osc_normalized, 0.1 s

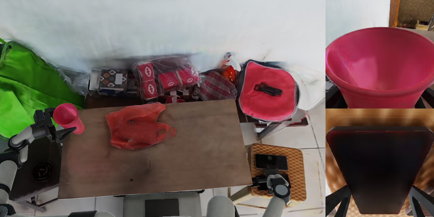R 205 -560 -243, 1 -30 -96, 100 4 0, 75. L 412 340 170, 39 -91 -17, -92 -39 0, 76. Camera 64 -9 1048, 40 -1 -92, -3 -100 -1

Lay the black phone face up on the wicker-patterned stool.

[0.010, 0.000, 0.005, 0.000, 0.000, 0.000, -0.33, 0.000, 0.000, 0.000, 0.000, 0.000, 0.000, -0.33]
